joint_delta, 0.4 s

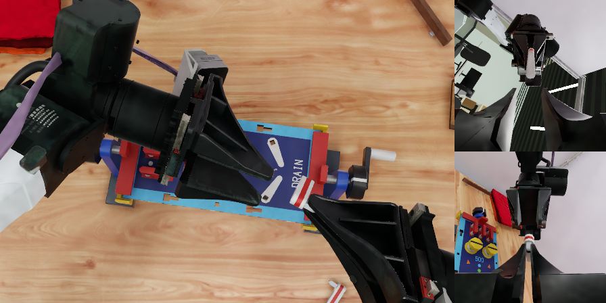R joints 30 41 23 31 -43 -44, 201 -83 305, 28 94 17, 54 -30 79, 5. L joints -29 95 75 -19 74 -89, 235 -23 303, -29 -94 -17, 55 -31 78, 29. Camera 148 -1 755, 24 0 -97, 0 -100 0

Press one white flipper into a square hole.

R498498504488499499495 L471513496573476446499
